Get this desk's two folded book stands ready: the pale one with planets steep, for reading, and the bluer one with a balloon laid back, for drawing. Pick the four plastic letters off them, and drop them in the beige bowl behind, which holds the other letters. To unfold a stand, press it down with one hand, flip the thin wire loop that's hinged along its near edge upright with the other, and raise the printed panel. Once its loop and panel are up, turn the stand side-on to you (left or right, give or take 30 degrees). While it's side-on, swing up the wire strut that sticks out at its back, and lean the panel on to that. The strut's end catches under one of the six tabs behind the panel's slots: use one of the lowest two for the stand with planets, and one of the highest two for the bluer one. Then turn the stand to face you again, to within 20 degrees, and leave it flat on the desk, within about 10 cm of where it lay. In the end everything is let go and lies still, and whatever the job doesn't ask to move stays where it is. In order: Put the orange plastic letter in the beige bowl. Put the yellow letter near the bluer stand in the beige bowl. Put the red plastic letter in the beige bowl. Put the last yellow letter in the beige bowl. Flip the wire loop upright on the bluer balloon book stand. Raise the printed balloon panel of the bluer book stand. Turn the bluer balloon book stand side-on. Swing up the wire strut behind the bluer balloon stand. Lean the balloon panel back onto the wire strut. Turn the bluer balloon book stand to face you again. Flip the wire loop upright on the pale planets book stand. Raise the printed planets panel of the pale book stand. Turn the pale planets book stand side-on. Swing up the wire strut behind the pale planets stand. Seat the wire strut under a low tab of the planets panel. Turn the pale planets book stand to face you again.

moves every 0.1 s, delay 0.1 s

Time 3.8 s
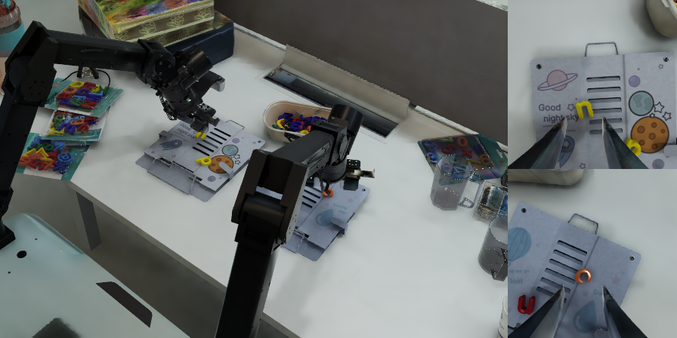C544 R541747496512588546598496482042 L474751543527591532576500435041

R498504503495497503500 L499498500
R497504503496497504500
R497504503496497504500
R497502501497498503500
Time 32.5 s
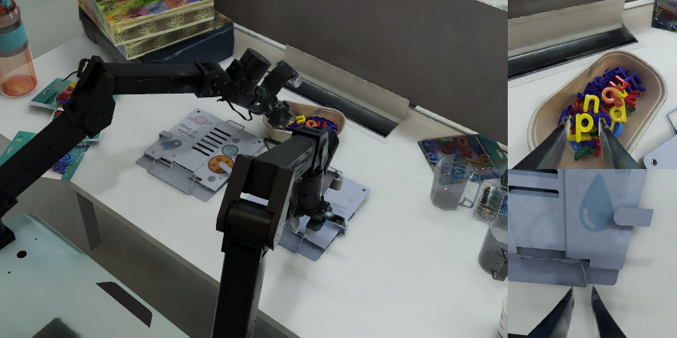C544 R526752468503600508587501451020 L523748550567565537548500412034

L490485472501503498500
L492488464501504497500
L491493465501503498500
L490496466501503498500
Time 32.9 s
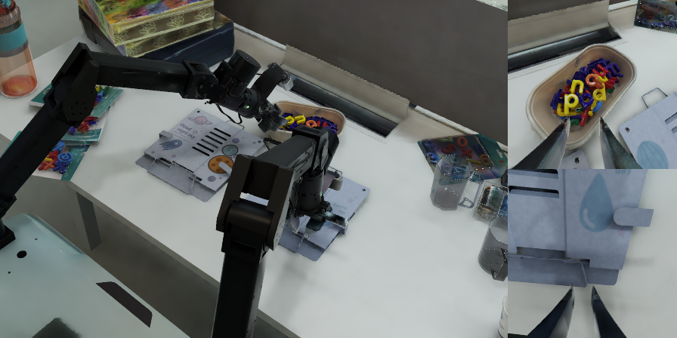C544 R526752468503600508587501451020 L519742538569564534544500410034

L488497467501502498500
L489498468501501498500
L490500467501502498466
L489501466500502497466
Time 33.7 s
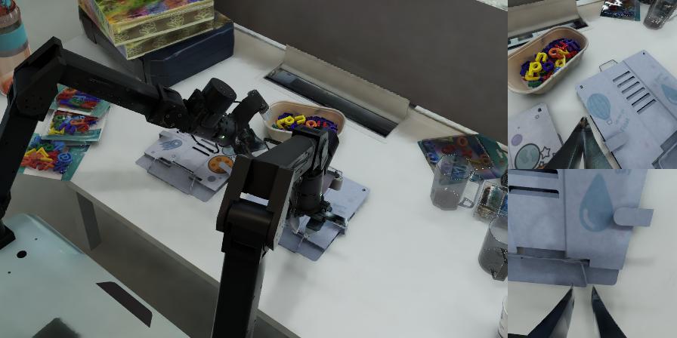C544 R526752468503600508587501451020 L509742512574561530538500407000

L489507467501501498500
L488507467501501498500
L488508468500502498500
L489510470
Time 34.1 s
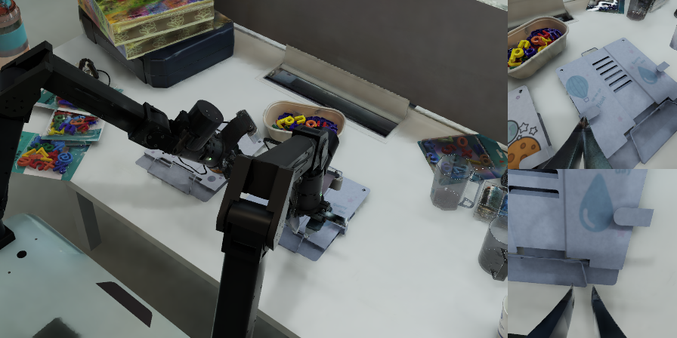C544 R526752468503600508587501451020 L504744499575559528534500406000

L491511474500501498500
L492511478
L493509482501501499500
L495506488
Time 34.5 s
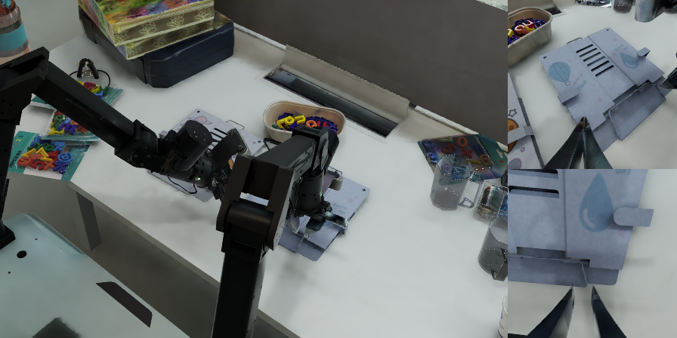C544 R526752468503600508587501451020 L501746491577558527533500405000

L496508491
L497509494500500499500
L497510494
L498510494
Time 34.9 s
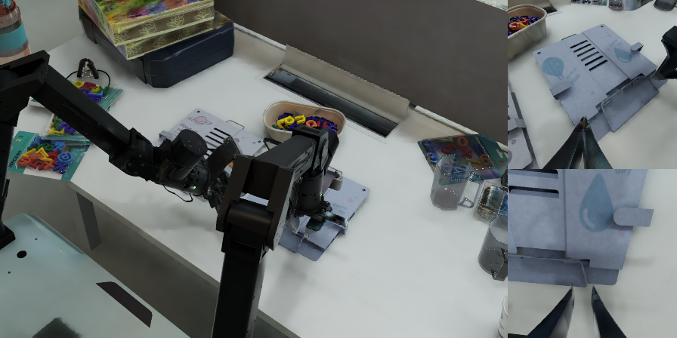C544 R526752468503600508587501451020 L499748487578557526532500405000

L498511494500501500500
L497512495
L497513495
L498511495
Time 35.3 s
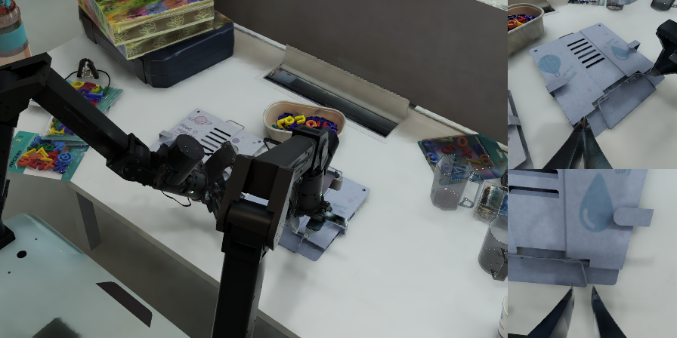C544 R526752468503600508587501451020 L499749485579556525531500405000

L499509497
L499508499
L498508500
L498507500
L499507500
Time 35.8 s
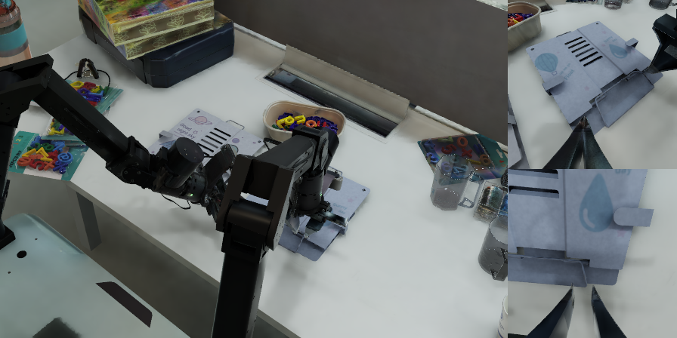C544 R526752468503600508587501451020 L498750485579556525530500405000

L499506499
L499503499
hold
hold
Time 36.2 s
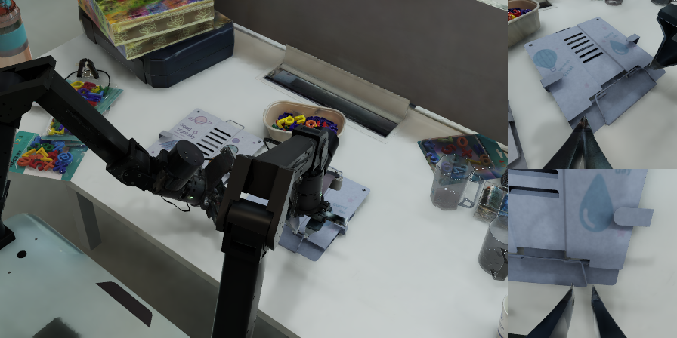C544 R526752468503600508587501451020 L498751485578557525531500405000

hold
R499506499495500503500 L500513499500501500500
R498511499490500507500 L500525498500502500500
R497517497486500509500 L500526498
R497518495485500510500 L501517499
R497517495490500506500 L502512499
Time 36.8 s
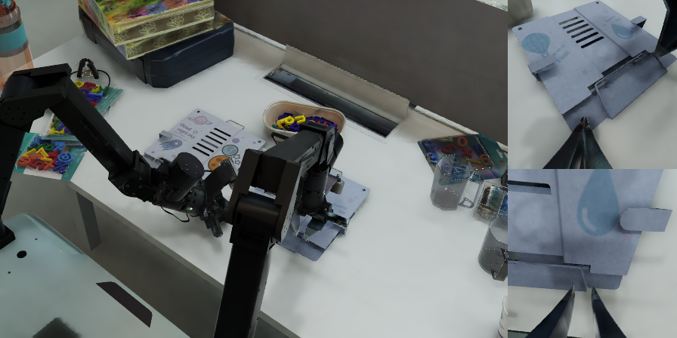C544 R526756469495600495587502451020 L498760484578557525530500405000

R497516495495500503500 L501513499
R498511497 L499513499
R499508499 L496512498500502503500
R499505499499500501480 L494512498500502505500
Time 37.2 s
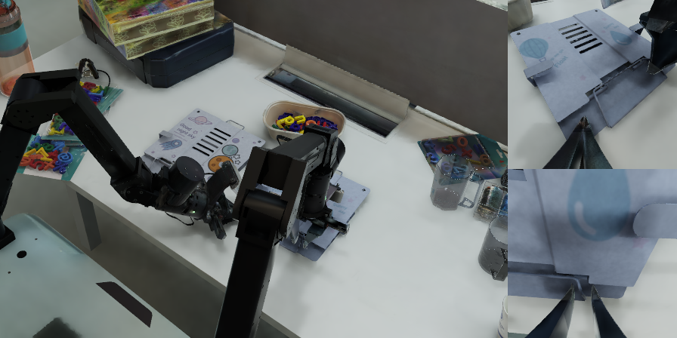C544 R526760468493599492587502450020 L500760484581553525530499405000

R499504499499500501480 L493512498500501505500
R499503499499500501492 L493512499500501505500
R499503499 L493512499499501505500
R499503499 L494512498499501505500
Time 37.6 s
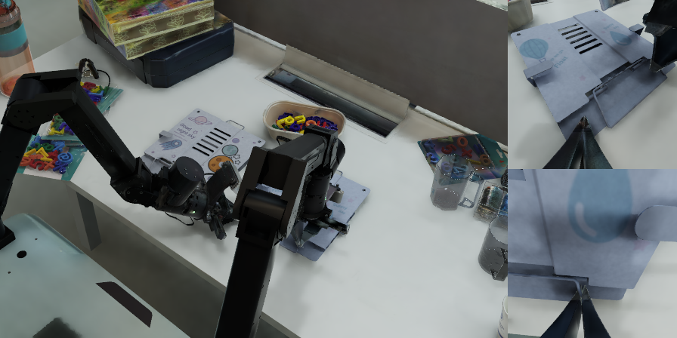C544 R526760468493599492587502451003 L500760484581553525530499405000

R499503499 L494511498499501505500
R500499501505500497498 L494511498499501505500
R501495502511500493498 L494510499499501504500
R501495501515500489498 L495510499499501504500
R501495501517501487498 L494510498499501504500
R501494501518501487498 L494511498500501505500
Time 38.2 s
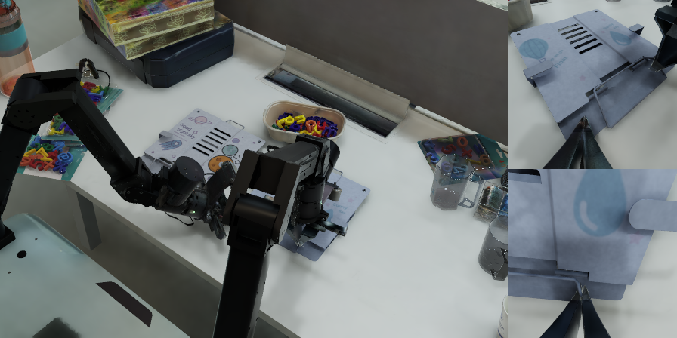C544 R526759467504600509588501452003 L500760484581553525530499404000

R500494501519501487498 L494511498500501505500
R500494501519501487498 L494511499499501505500
R500494500519501487498 L494510499499501504500
R500495499519501487498 L494510498499501504500
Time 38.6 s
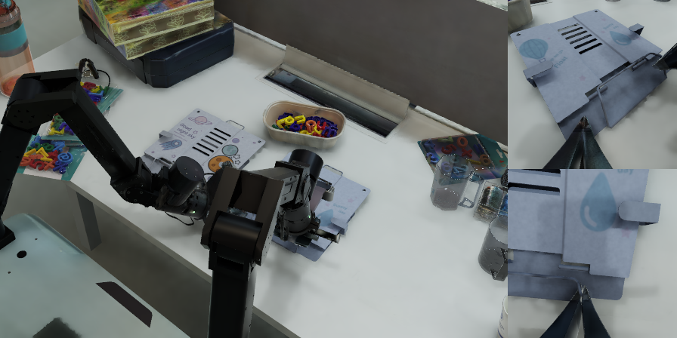C544 R525758466518594529588498452003 L500760484581553525529499404000

R500495499518501488498 L494511498499500505500
R500496500511501492516 L494510499500500505500
R501497501505501497516 L494509499500500504500
R501497501502501499512 L494510499499500504500
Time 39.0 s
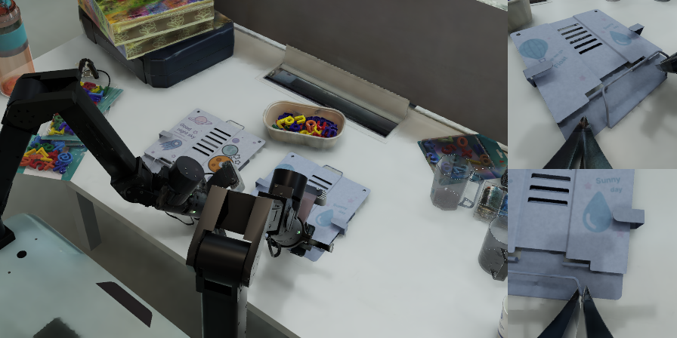C544 R524758465528585544587496451016 L500760484581553525529499404000

R502495503 L494509499500500504500
R502495503 L495509499500500504500
R503495503 L495509500500500503500
R502496503 L495509500500500503500
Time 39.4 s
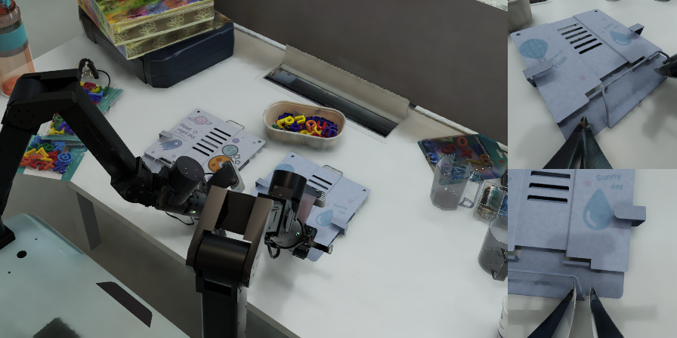C544 R524757465528585545587497451017 L500760484581553525529499404000

R500489501496499505500 L495508499499500503500
R497482500492499513500 L495508499499500504500
R493481504489498519500 L495509499500500504500
R491488504486498521500 L495509499500501504500
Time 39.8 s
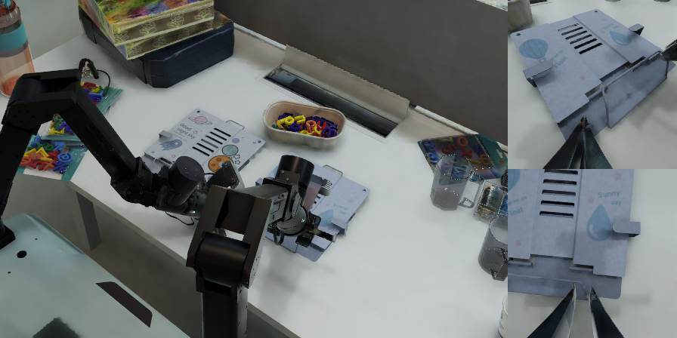C544 R525750468519589541587504451017 L500760484581553525529499404000

R490495508485498521500 L495508499500500503500
R490498512486499521500 L495508499499500503500
R490504513486499521500 L495508499499500503500
R490507514487499521500 L495508499500500504500
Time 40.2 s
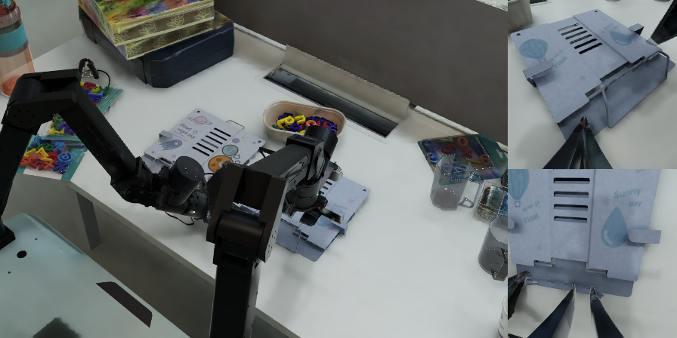C544 R524748474499596528586516451017 L500760484581553525529499404000

R490514510487499522500 L495508499500501504500
R490517508487498522500 L495509499500500504500
R490520501486498522500 L495509499499500503500
R490521497487498521500 L495508499499500503500
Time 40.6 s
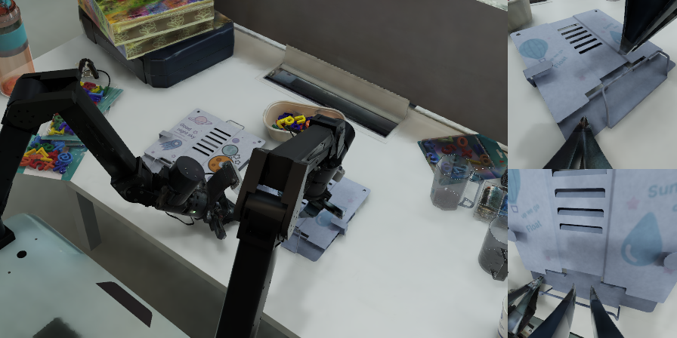C544 R523754481472595512580530448017 L500760484581553525529500404000

R488511489491499514500 L495508499500500503500
R486499483496499508500 L495508499500501503500
R486494481497499504500 L495508499500500503500
R487491483 L495508499499500504500
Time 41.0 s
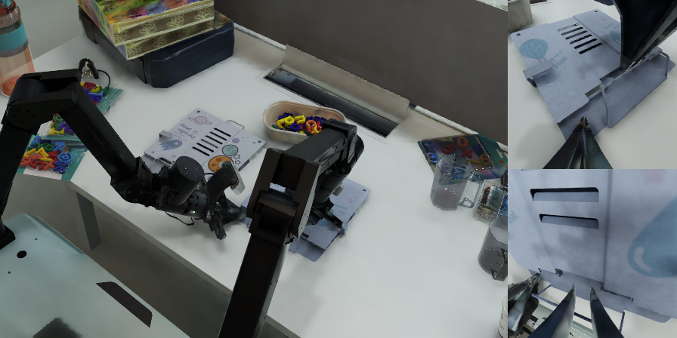C544 R520757477461592505576535445017 L500760484581553525529500404000

R487490484 L495508499499500504500
R486492484 L495509499499500504500
R487496484 L495509499500500503500
R487498484 L495509499500500503500
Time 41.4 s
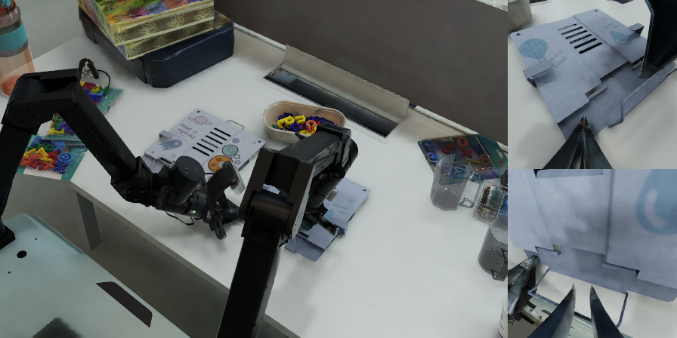C544 R517754472461592505576535446017 L500760484581553525529500404000

R491497489 L495508499500500503500
R495496495 L495508500499500503500
R502488499 L495508500499500503500
R506481500 L495508499499500503500
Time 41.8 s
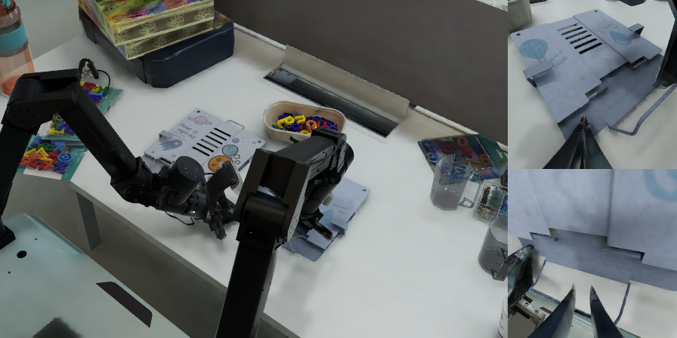C544 R515753469461592505576535446017 L500760484581553525529500404000

R509476500 L495508499500500503500
R509476498 L495509499500501504500
R517480500502502504540 L495508499499500504500
R525483503506505506540 L495509499499500504500
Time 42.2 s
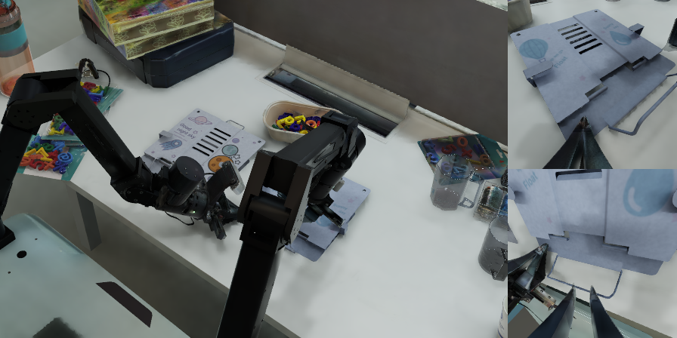C544 R521744471462592508576536446030 L500760484581553525529500404000

R529485506509506508540 L495509499499500503500
R529489512510506509537 L495508499500501503500
R527492517511506509525 L495508499500500503500
R525494520511506509510 L495509499499500503500
